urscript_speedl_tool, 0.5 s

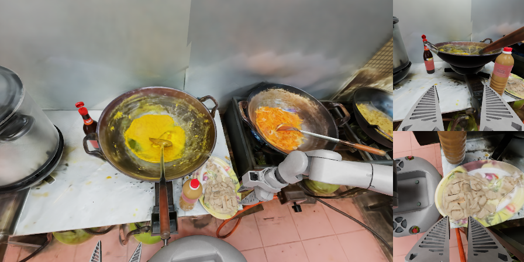R 310 793 232, -24 97 -3, 4 4 100, 41. L -127 666 38, 3 35 94, 100 -1 -3, 104. Camera 885, 12 81 57, 99 -14 0

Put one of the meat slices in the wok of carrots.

speedl(in_tool([0.005, 0.003, 0.021, 0.00, 0.00, -0.01]), a=5) # right
rq_move(166) # right
speedl(in_tool([0.000, 0.000, 0.000, 0.00, 0.00, 0.00]), a=5) # left
rq_move(32) # left
